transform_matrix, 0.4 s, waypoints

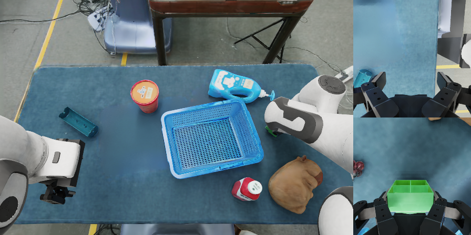R 570 -423 58, 1 -2 -100, -75 66 -2, 60. L 325 255 309, -3 -2 -100, -100 -1 3, 85. Camera 258 -29 868, 39 3 -92, 3 -100 -2
right matrix: -0.657 -0.754 0.009 0.570 -0.754 0.657 -0.018 -0.423 0.007 -0.019 -1.000 0.058; gripper: 0.060
left matrix: 0.013 -0.999 -0.034 0.325 -1.000 -0.013 -0.021 0.255 0.020 0.034 -0.999 0.309; gripper: 0.085

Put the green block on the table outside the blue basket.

right matrix: -0.647 -0.762 -0.005 0.569 -0.762 0.647 -0.004 -0.421 0.006 0.001 -1.000 0.062; gripper: 0.020
